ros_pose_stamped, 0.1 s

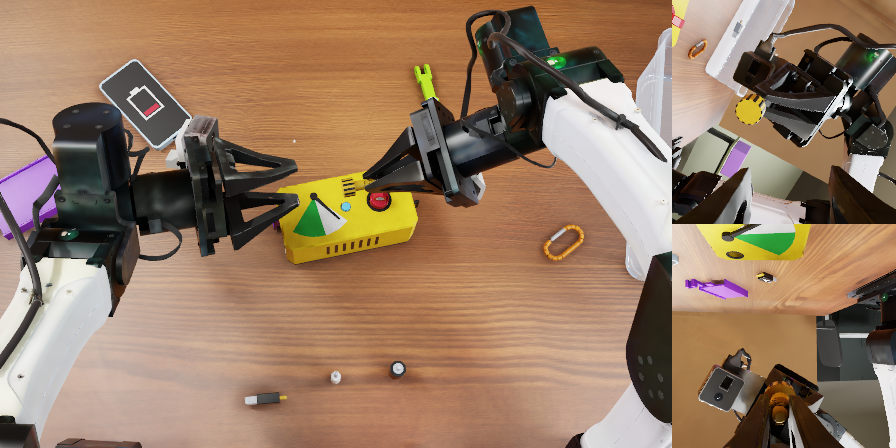R 303 -20 183, -16 86 -48, -98 -19 -1, 9. L 286 70 216, 20 -97 -16, 51 -3 86, 35. Camera 19 35 906, 31 -2 -95, -1 -100 1
right_pose: {position: {x: 0.3031, y: -0.0204, z: 0.1828}, orientation: {x: -0.668, y: 0.545, z: 0.389, w: 0.326}}
right_gripper: {position: 0.0091}
left_pose: {position: {x: 0.2856, y: 0.0702, z: 0.2163}, orientation: {x: 0.712, y: 0.267, z: -0.100, w: 0.642}}
left_gripper: {position: 0.0353}

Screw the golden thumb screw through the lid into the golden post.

right_pose: {position: {x: 0.2967, y: -0.0038, z: 0.1993}, orientation: {x: -0.645, y: 0.525, z: 0.430, w: 0.350}}
right_gripper: {position: 0.0000}
left_pose: {position: {x: 0.2835, y: 0.0682, z: 0.2061}, orientation: {x: 0.715, y: 0.279, z: -0.103, w: 0.633}}
left_gripper: {position: 0.0349}
